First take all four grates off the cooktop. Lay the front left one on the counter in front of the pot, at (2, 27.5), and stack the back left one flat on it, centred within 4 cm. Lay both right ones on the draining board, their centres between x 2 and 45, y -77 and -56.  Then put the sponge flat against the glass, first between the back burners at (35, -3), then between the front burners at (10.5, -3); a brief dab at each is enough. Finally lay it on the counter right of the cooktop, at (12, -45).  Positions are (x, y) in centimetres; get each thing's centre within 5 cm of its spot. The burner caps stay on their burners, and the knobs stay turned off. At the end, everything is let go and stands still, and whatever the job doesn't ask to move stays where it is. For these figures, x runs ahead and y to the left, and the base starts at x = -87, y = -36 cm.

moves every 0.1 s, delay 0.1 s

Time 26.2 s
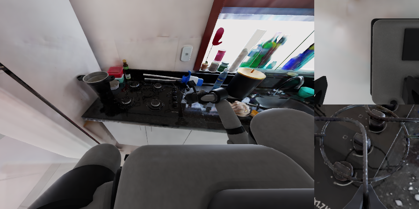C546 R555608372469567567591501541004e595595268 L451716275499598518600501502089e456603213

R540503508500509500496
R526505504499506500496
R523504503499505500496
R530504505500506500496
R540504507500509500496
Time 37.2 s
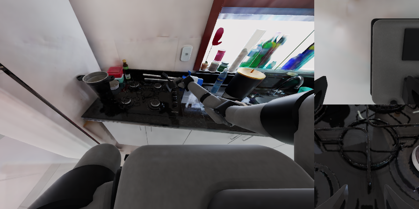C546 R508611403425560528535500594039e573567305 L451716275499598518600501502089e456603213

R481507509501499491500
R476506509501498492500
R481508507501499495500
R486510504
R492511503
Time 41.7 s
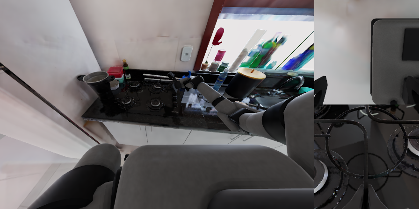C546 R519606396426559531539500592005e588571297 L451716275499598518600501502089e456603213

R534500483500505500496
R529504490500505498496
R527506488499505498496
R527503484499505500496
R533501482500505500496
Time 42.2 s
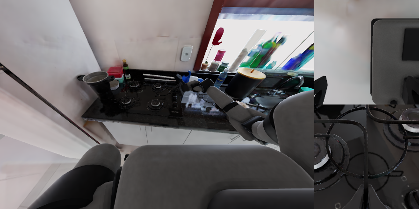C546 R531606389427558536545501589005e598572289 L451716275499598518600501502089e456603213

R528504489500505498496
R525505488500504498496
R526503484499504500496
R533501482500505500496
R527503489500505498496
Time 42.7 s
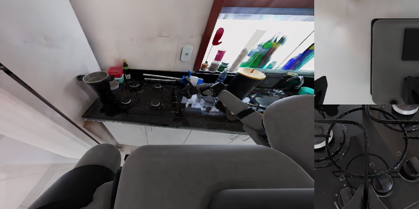C546 R545606383430558541551501586005e608572279 L451716275499598518600501502089e456603213

R523505487500504499496
R526502484500504500496
R534501482500505499496
R525505488499504498496
R522506486499503499496
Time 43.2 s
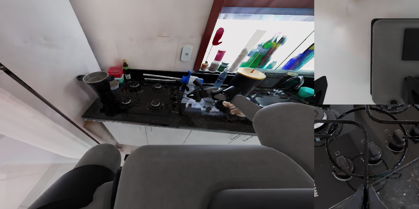C546 R560607376434559546557500582005e616570269 L451716275499598518600501502089e456603213

R526502484500504500496
R535502482500506499496
R523506487499504499496
R520508485498503499496
R525505483499504500496
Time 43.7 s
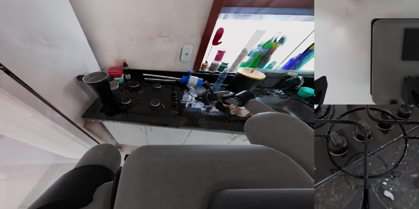C546 R573607370436559550562500578005e621566259 L451716275499598518600501502089e456603213

R534504481500505499496
R521508485499503499496
R518511482497503500496
R523507481498504501496
R532505480499505500496
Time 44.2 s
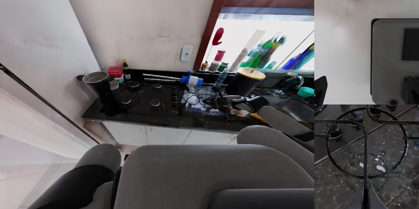C546 R586607364441558555567499574005e623567249 L451716275499598518600501502089e456603213

R520509484497503501496
R521510484497504501496
R528506483498505500496
R537503482500506499496
R524507486499504500496
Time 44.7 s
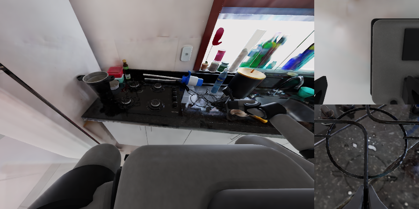C546 R598607357444558558571499570005e620572239 L451716275499598518600501502089e456603213

R524508486498504501496
R529504484499504500496
R537501483500506499496e488515484
R524504487500505500496e489514490
R523505487499505501496
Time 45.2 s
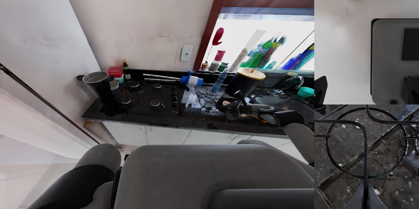C546 R612608350448559561576499565005e617577232 L451716275499598518600501502089e456603213

R529505484499505500496
R536504483500506499496
R528517485500504500496e489513494
R522529487499503500496e489515497
R513532493
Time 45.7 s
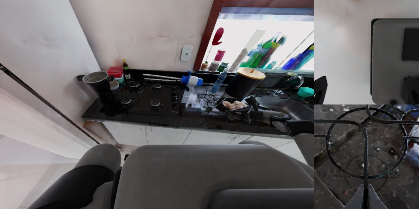C546 R625613343452559564580499560005e613581228 L451716275499598518600501502089e456603213

R506525499
R504519502
R504515502
R505513501e494508504
R504511502e494509504
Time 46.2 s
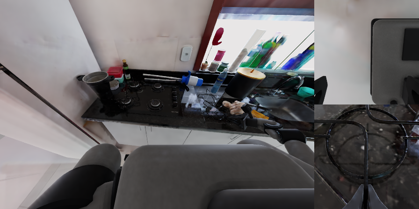C546 R627625341451559564580501560005e611584228 L451716275499598518600501502089e456603213

R503508502
R501507501
R501505501
R502505501
R502506502
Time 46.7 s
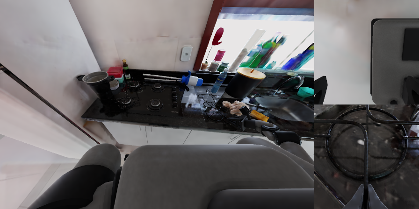C546 R627629341452559565580500560005e610586229 L451716275499598518600501502089e456603213

R502508501
R502505501
R502505500499501500527e496505502
R502505499499502500527e496504501
R501504499499501500522
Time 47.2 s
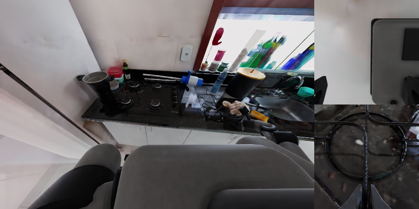C546 R628630342452558565580499560018e609587230 L451716275499598518600501502089e456603213

R501504498499501500505
R501503499
R501503499
R501502499
hold
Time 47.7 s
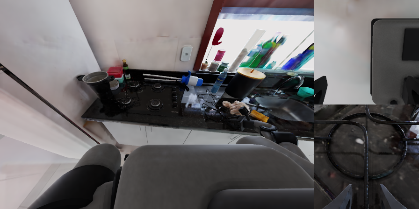C546 R627631342452559565580500560030e609587230 L451716275499598518600501502089e456603213

hold
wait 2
R501489500
R503478500
R503461501
R500453500
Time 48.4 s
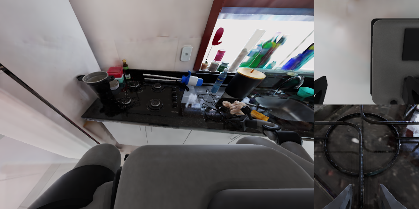C546 R630626342454559566582499557030e609587230 L451716275499598518600501502089e456603213

R486456505500495501510
R472462510499492501510
R462479513499490501506
R462489515500490499500e503499511
R462495516500491499500e502500512
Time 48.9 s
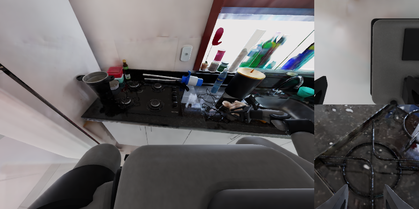C546 R621610345449560562577500564039e611584231 L451716275499598518600501502089e456603213

R474496510500494500500
R478495510501495500500
R471497512500493499500
R462497515500491499500
R476494511500494498500
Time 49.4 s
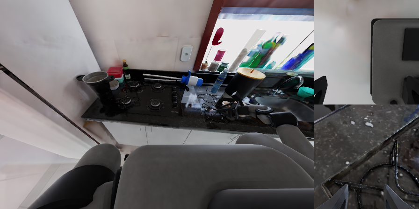C546 R606611350442560555569501573039e612584236 L451716275499598518600501502089e456603213

R478494511500494498500
R471497512500493499500
R462496515500491499500
R477494511501494499500
R479493511501494498500
